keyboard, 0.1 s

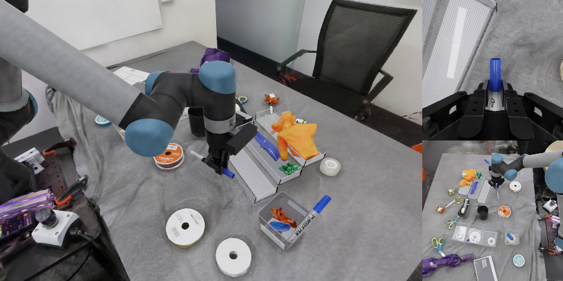R 0 526 460, 0 100 0, -64 0 -77, 16. Camera 604, -4 68 74, 100 6 0

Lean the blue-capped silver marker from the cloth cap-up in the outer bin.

> a7 r6 w16 q3 l2 x16
